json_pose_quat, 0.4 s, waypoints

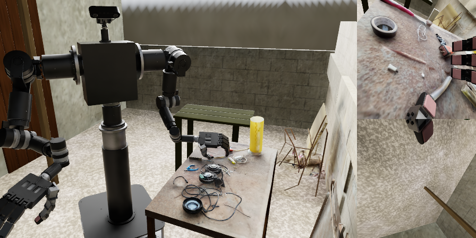R 625 -490 145, 77 13 -62, 14 -99 -4, 117, tips -37 84 167, 68 210 227, 66 239 203, 65 257 170. L 245 660 15, 68 15 -71, 17 -98 -4, 88, tips -25 -96 161, 2 -187 192, -4 -211 167, -4 -229 137. Base. Camera 1668 -321 906, -85 41 -34, 44 90 0
{"right": {"position": [0.625, -0.490, 0.145], "rotation": [0.048, -0.899, -0.055, -0.432], "gripper": 0.117, "thumb": [-0.037, 0.084, 0.167], "index": [0.068, 0.210, 0.227], "middle": [0.066, 0.239, 0.203], "ring": [0.065, 0.257, 0.170]}, "left": {"position": [0.245, 0.660, 0.015], "rotation": [0.052, -0.923, -0.070, -0.374], "gripper": 0.088, "thumb": [-0.025, -0.096, 0.161], "index": [0.002, -0.187, 0.192], "middle": [-0.004, -0.211, 0.167], "ring": [-0.004, -0.229, 0.137]}, "base": [0.000, 0.000, 0.000]}

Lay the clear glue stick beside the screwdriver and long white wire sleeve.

{"right": {"middle": [0.065, 0.239, 0.203], "ring": [0.064, 0.257, 0.170]}, "left": {"position": [0.246, 0.661, 0.012], "rotation": [0.056, -0.923, -0.069, -0.375], "gripper": 0.079, "thumb": [-0.026, -0.096, 0.160], "index": [0.001, -0.181, 0.187], "middle": [-0.013, -0.202, 0.162], "ring": [-0.013, -0.220, 0.132]}}
